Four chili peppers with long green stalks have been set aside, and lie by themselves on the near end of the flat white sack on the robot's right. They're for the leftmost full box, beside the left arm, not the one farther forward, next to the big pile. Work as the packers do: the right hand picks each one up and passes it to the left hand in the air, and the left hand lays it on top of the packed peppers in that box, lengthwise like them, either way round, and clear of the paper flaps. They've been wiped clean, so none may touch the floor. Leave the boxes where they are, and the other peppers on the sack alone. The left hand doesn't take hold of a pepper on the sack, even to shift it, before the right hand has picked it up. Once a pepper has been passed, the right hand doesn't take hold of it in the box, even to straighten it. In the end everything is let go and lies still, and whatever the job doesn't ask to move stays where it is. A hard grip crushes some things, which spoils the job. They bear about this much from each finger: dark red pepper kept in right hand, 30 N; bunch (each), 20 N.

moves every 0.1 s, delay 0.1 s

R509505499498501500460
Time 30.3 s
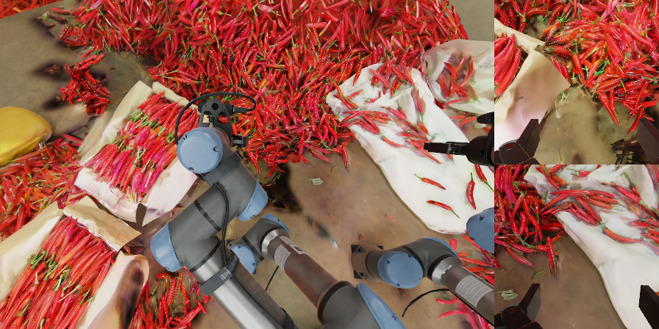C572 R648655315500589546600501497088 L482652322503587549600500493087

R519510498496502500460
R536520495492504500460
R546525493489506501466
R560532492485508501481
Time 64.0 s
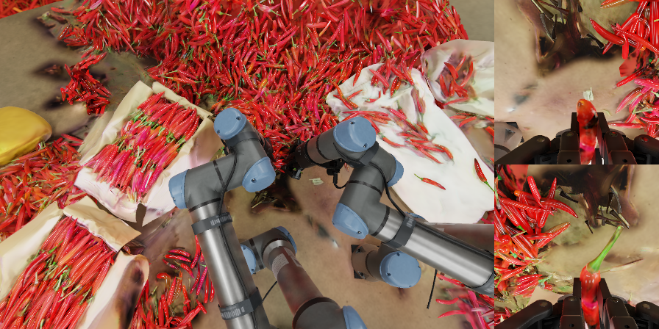C572 R531678307465593507480500402023 L523680308542591497507500600017

R500499500500500500505
R504490499
R508481499
R527475499 L491499498
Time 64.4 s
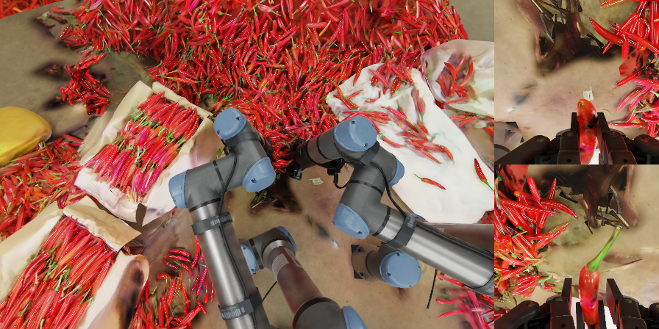C572 R532676307465594507480500402034 L523680308542591497507500600017

R543476500500501500500 L482499496
R565485501500505500500 L465498492
R574494502500509500500 L456497489
R581503503500511500500 L442495486500496500500
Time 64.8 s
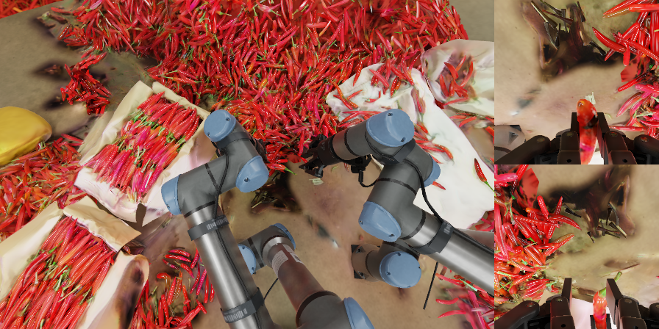C572 R549669307465593509476500403034 L515680306542591497507500600017

R580506503500512500500 L436495484500493499500
R580511503500512500500 L431495483500489499500
R580513503500513500500 L432496483500488499500
R580514503500512500500 L433495482500486499500
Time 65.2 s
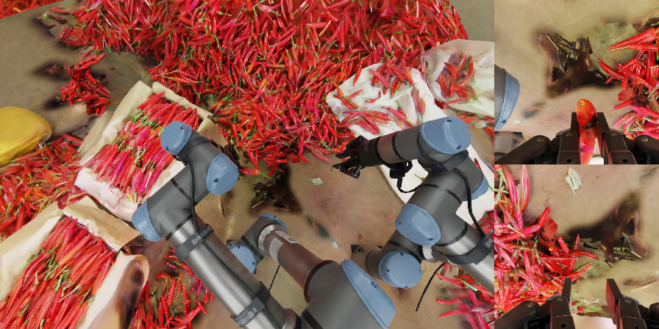C572 R578672308467593514462500408034 L491678300543590501497500600017

R579514503500512500500 L433496482500487499500
R579515503500512500500 L432496480500487499500
R579515503500513500500 L432497480500487499500
R580515503500513500500 L433497478500486498500
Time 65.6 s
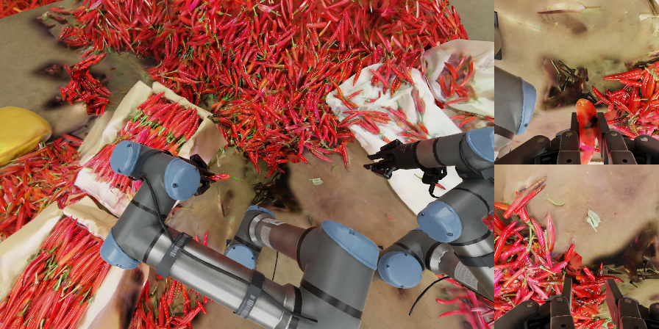C572 R607677309469593519448500415034 L466677294543590509480500598017

R580515503500512500500 L433497478500487498500
R580515503500512500500 L434497476501487499500
R579515504500512500500 L434498476501487499500
R579515503500513500500 L434498474501486499500
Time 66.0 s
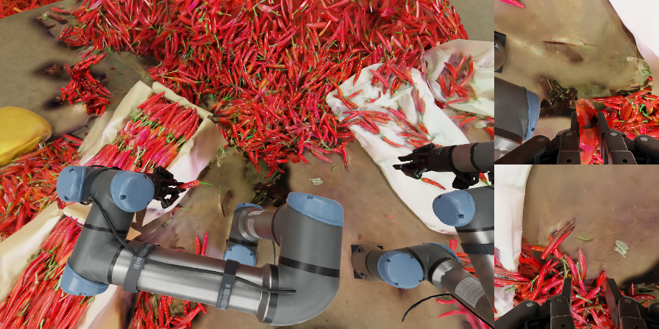C572 R640683310473593524433500426034 L439675285543589518462500592017

R579516503500512500500 L434499474500487499500
R579514503500512500500 L435499472500487499500
R579514504500512500500 L436500471501487499500
R579514504500513500500 L436500468501486499500
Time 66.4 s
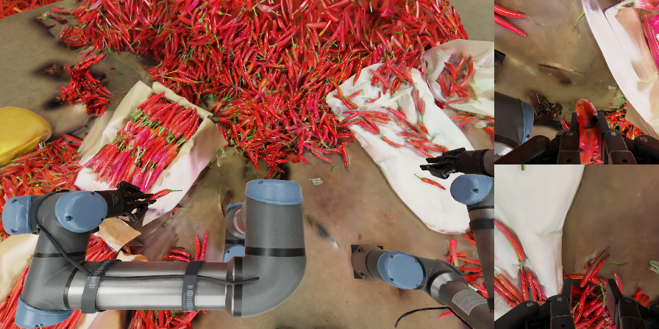C572 R665688310477593527424500435034 L418675276541588524448500586017

R579514504500513499500 L437500467501486499500
R579514503500512499500 L438501466501486499500
R580514503500512500500 L439502464501487499500
R580514503500512500500 L440503462501487499500
